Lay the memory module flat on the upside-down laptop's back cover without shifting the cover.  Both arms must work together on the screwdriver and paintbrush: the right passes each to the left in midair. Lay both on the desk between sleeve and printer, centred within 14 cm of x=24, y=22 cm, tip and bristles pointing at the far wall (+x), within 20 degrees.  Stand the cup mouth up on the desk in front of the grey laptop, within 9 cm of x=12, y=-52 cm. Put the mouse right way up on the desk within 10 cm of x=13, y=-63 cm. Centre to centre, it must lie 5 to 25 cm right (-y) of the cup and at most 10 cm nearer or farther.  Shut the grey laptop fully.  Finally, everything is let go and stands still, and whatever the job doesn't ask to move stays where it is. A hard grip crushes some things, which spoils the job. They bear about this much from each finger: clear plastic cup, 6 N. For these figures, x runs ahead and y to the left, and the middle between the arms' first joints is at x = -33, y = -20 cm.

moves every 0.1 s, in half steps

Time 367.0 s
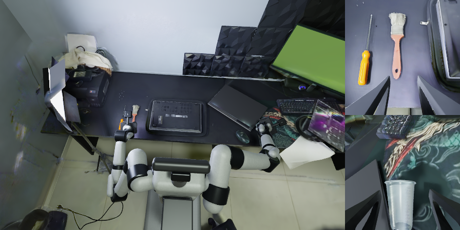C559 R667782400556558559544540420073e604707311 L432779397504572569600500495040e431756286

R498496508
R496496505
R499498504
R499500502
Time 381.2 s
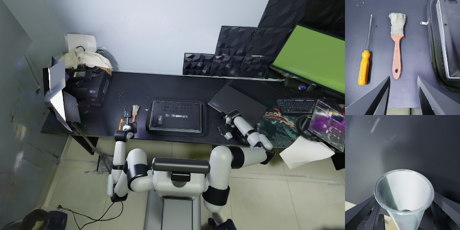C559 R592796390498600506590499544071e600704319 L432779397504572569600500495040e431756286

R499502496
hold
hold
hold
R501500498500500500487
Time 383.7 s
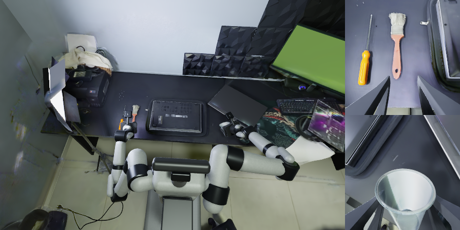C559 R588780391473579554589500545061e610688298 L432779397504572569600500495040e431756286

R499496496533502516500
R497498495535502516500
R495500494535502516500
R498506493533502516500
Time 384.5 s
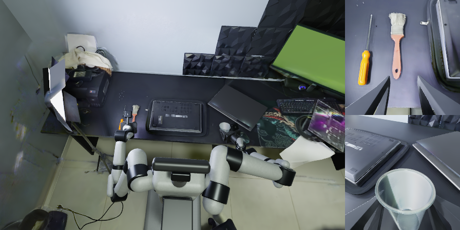C559 R586781390459536584590500543061e611699294 L432779397504572569600500495040e431756286

R488518499525498514500
R489510501520498510500
R493508502515500506500
R493506502515500506500
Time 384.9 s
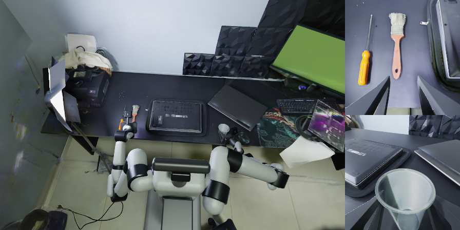C559 R584783390457523588590500544061e609709294 L432779397504572569600500495040e431756286

R495506503519498507500
R493508502518498509500
R492510500514500508500
R494504500507500504500
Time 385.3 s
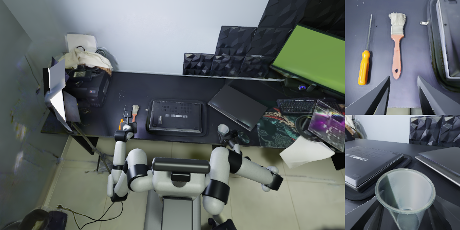C559 R583785390456512589590501544061e607716293 L432779397504572569600500495040e431756286

hold
R499496504
R501496504
R501496504
R501496502
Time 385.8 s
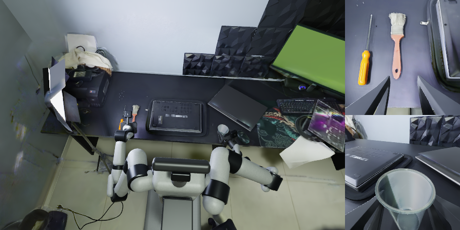C559 R583785390456512589590501544061e607717293 L432779397504572569600500495040e431756286

hold
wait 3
R499504502
R499508502
R498512499
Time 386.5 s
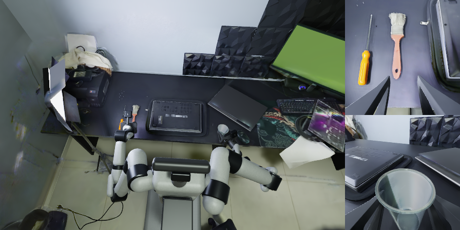C559 R583785390456511589590500544061e607718293 L432779397504572569600500495040e431756286

R499512498
R499510498
R499506496
R499504498
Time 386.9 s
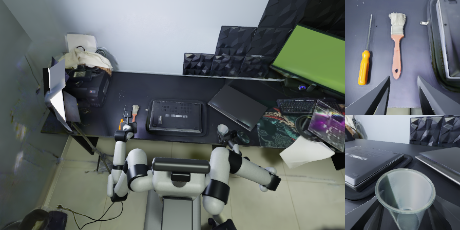C559 R583786390456511589590500544061e606719293 L432779397504572569600500495040e431756286

R501504496
R501504496
R501504498
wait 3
R500500500500500500526
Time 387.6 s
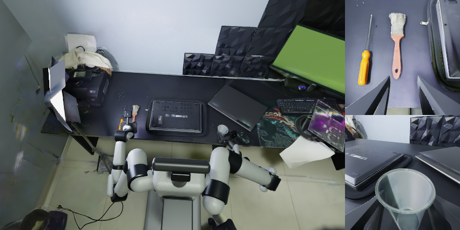C559 R583786390456511589590500544065e606719293 L432779397504572569600500495040e431756286

R500500500500500500526
R500500500500500500515
hold
hold
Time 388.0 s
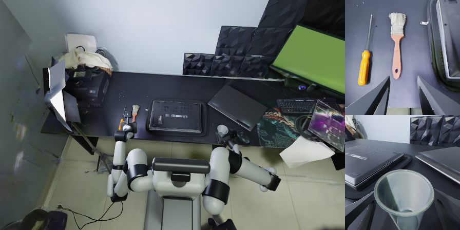C559 R583786390456511589590500544085e607718293 L432779397504572569600500495040e431756286

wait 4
R505494489
R510488480
R520478458
R527470443
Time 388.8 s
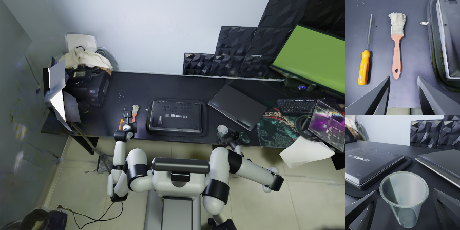C559 R585782385455509589589500545085e608715292 L432779397504572569600500495040e431756286

R523482457
R517484470
R510478474
R502468465
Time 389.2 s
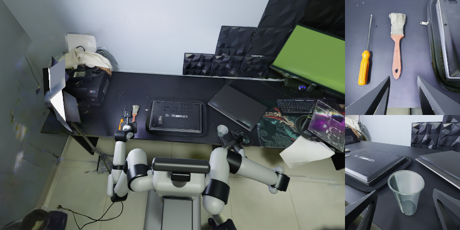C559 R587778379455510589589500546085e610707290 L432779397504572569600500495040e431756286

R497458462
R490454464
R492456469
R495464476
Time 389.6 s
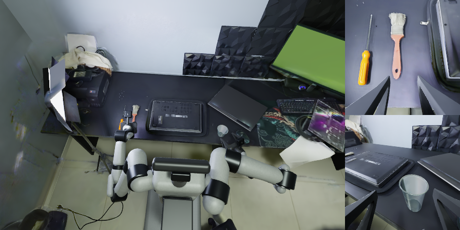C559 R585771372455511589589500545085e611698290 L432779397504572569600500495040e431756286

R495472480
R499482489
R501490498
R502494501
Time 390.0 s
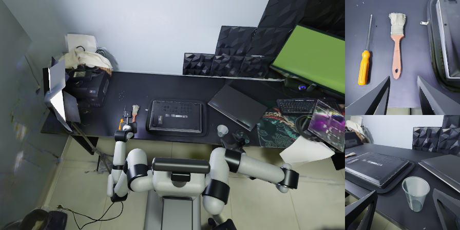C559 R585769370455511589589500545085e611694290 L432779397504572569600500495040e431756286

R500496500
hold
hold
hold
hold
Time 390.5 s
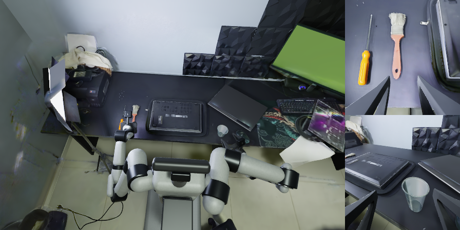C559 R585768370456511589590500544085e611694290 L432779397504572569600500495040e431756286

hold
hold
hold
hold
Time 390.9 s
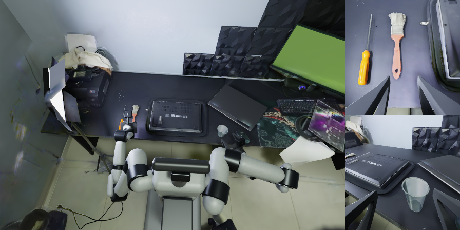C559 R585768370456511589590500544085e611694290 L432779397504572569600500495040e431756286

hold
hold
hold
hold
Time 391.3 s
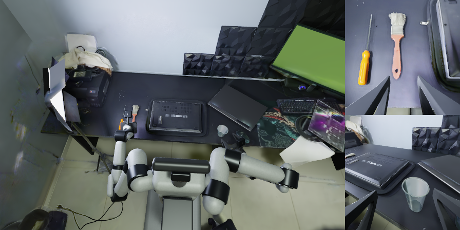C559 R585768370456511589590500544085e611694290 L432779397504572569600500495040e431756286

hold
hold
hold
hold
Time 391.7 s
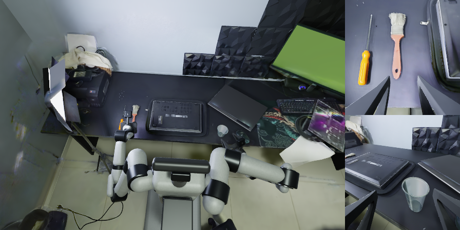C559 R585768370456511589590500544085e611694290 L432779397504572569600500495040e431756286

done
